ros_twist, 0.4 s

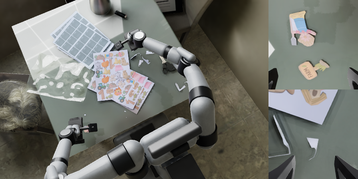R 563 -142 51, 1 0 -100, 100 0 1, 49. L 253 340 58, -2 -2 -100, -94 34 1, 87. Camera 33 128 1391, 21 -11 -97, -46 -89 0

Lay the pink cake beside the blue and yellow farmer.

right_twist: {linear: {x: 0.000, y: 0.000, z: 0.000}, angular: {x: 0.00, y: 0.00, z: 0.00}}
right_gripper: {position: 0.050}
left_twist: {linear: {x: -0.146, y: 0.341, z: 0.111}, angular: {x: 0.01, y: -0.04, z: 1.11}}
left_gripper: {position: 0.088}
